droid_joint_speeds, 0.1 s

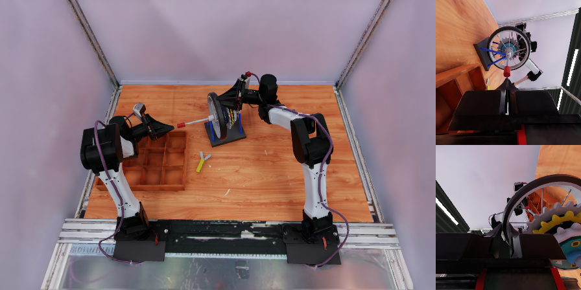R joints 19 127 89 38 -62 92, 449 27 221, 16 99 0, -6 1 -100, 17. L joints 15 115 43 70 75 -79, 381 226 132, 50 -87 -1, -12 -8 99, 0. Camera -181 8 936, 51 3 -86, 2 -100 -2

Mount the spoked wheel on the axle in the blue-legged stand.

[0.00, 0.00, 0.00, 0.00, 0.00, 0.00, 1.00, -0.07, 0.00, -0.01, 0.03, -0.07, -0.01, 1.00]
